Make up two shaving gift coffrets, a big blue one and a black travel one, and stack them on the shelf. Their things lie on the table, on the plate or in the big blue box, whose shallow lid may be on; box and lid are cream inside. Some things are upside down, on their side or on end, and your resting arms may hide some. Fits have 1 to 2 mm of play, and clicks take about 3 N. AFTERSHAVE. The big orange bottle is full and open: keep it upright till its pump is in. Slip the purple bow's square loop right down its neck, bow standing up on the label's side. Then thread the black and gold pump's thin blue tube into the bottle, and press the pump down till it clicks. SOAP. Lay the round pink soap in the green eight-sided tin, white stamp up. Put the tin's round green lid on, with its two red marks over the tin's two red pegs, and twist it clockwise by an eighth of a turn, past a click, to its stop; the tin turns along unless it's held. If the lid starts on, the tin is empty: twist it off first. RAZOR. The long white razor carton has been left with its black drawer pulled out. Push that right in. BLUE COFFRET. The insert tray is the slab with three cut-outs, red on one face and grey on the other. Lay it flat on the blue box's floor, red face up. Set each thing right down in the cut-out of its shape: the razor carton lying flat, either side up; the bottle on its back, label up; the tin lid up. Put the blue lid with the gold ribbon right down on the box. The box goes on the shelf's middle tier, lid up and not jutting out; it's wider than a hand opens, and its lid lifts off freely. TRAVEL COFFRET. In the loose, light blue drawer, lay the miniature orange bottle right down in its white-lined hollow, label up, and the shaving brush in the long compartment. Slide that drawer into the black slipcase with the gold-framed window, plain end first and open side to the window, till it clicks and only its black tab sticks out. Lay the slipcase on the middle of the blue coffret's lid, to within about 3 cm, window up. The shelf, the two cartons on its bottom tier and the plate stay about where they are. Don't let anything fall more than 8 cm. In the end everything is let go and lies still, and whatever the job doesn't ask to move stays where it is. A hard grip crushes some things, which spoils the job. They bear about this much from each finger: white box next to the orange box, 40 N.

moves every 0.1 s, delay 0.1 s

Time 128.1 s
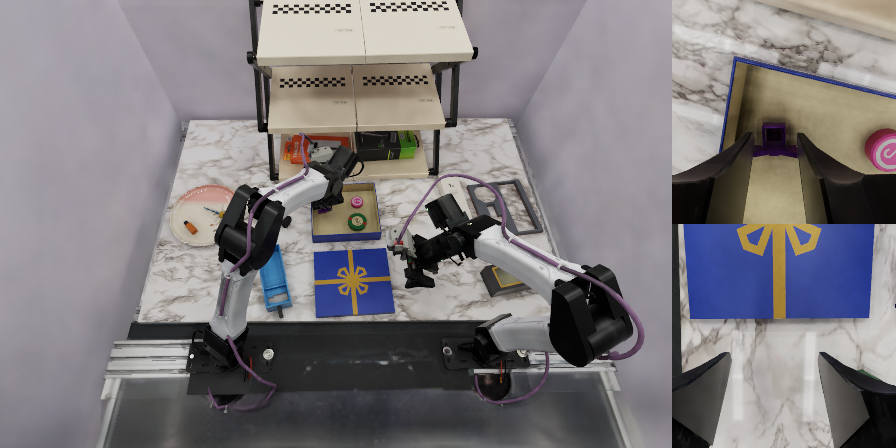C560 R543721344433575495493500600069 L492729404483582555596500529034

L504486502503500498500
L501496500
L499504498
L498507498
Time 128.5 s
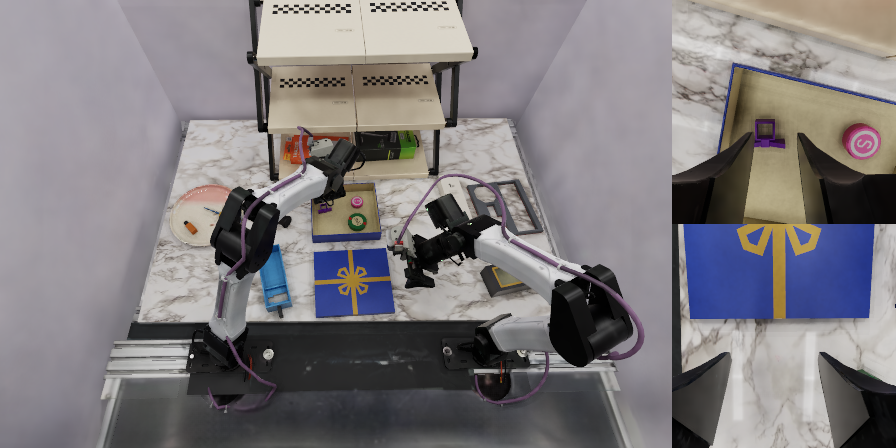C560 R543721344433575495493500600069 L494723405485580558595496529034

L498507498
L498507498
L498507498
L498507498
L498506498
L499505499
L500503500
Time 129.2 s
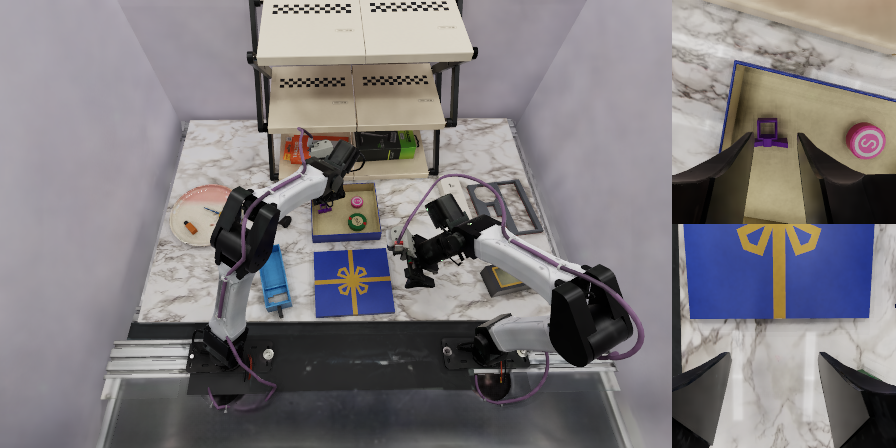C560 R543721344433575495493500600069 L493724404485580558596497529034

L500503501
L500502501
L500502501
L501502501
L501502501
L501502500
L500505500
L499508499498500501500
L496514498497500501500
L495519496496500502500
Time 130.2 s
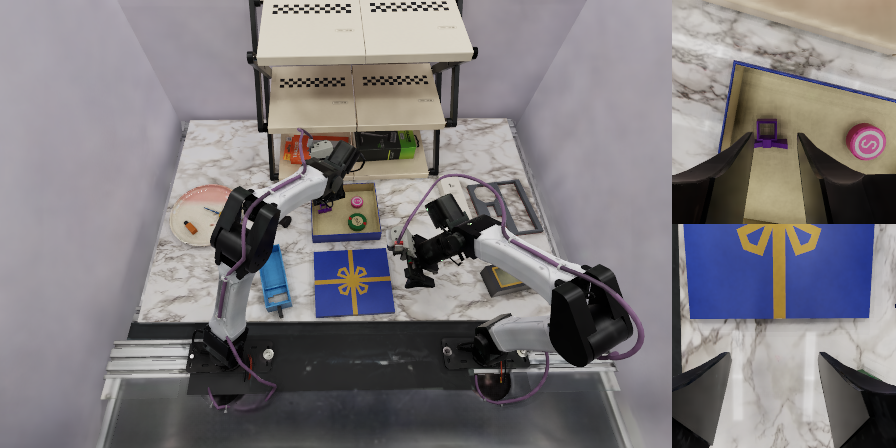C560 R543721344433575495493500600069 L494724405485580558596496529034

L495520495495500502500
L495519495495500502500
L496514497496500501500
L497510498
